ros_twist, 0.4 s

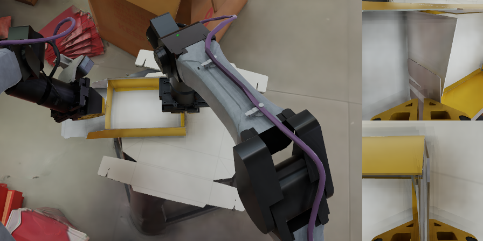R 393 28 24, -1 -1 -100, 12 -99 0, 3. L 364 208 39, 7 -62 -78, 12 -77 62, 0. Camera 118 7 700, 34 4 -94, 10 -99 0

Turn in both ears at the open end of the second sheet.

right_twist: {linear: {x: 0.000, y: 0.000, z: 0.000}, angular: {x: 0.00, y: 0.00, z: 0.00}}
right_gripper: {position: 0.000}
left_twist: {linear: {x: 0.000, y: 0.129, z: -0.001}, angular: {x: -0.28, y: -0.05, z: -0.01}}
left_gripper: {position: 0.000}
